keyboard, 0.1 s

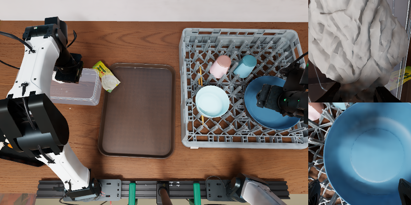R 370 575 212, 12 91 40, 95 0 -30, 80. L -287 662 332, -4 100 3, 14 -2 99, 28. Camera 792, 0 94 33, 100 0 0

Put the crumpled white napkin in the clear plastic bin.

L> a1 f19 x19
